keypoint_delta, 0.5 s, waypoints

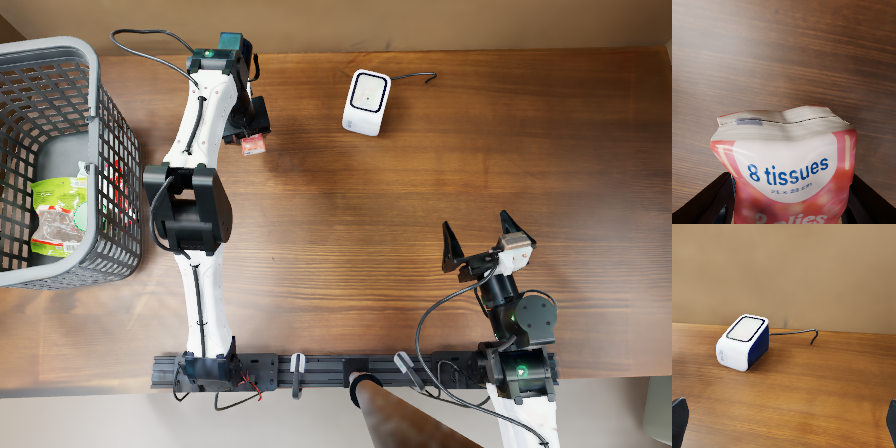R 243 701 222, -19 4 98, 98 3 19, 104. L -188 810 456, 1 100 7, 97 -2 25, 51. Camera 893, 0 95 30, 100 0 0

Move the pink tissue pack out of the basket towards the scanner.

R500500500500500500500500500 L511554497494503475502499482
